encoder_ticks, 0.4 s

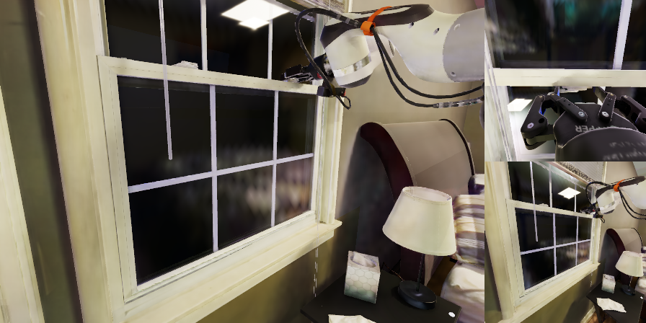R joints 13 22 -37 -68 71 155 -60, 819 -200 812, 98 1 -17, -1 100 0, 88. Camera 219 536 692, 74 -64 -20, -65 -76 1
2194,2296,1627,1270,2852,3806,1369,88

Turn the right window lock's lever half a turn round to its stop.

2249,2204,1637,1158,2839,3847,1320,88
